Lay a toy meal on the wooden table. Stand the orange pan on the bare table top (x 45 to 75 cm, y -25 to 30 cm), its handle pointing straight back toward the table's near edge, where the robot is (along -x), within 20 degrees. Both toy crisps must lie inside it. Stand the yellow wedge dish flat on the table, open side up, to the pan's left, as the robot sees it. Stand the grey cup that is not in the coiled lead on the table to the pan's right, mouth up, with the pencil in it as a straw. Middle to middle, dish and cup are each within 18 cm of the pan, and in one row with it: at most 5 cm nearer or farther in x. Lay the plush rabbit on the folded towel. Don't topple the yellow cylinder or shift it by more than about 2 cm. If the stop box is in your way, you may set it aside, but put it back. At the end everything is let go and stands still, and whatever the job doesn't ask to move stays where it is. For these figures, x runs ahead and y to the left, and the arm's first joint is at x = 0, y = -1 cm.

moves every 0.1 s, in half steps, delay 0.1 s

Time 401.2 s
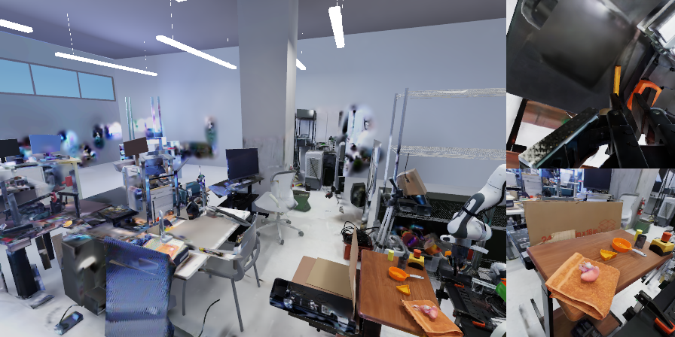C513 R780717535490597480503480402017e805555492

R521530503
R518528504
R518526504
R517524506
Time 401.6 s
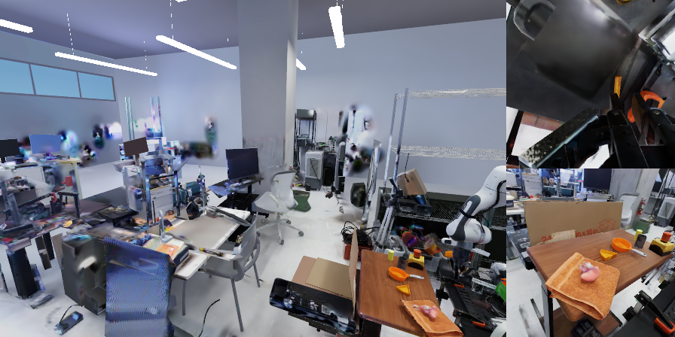C513 R782721534490597480503480402017e803557494

R514522507
R514520507
R514520507
R514518509
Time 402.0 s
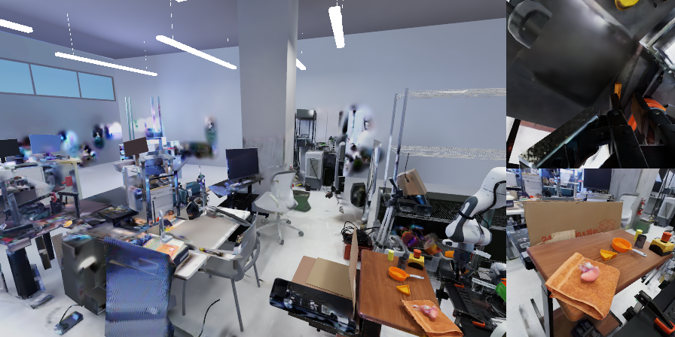C513 R783723533490597480503480402017e801558496

R514516509
R512516508
R512514508
R512514508
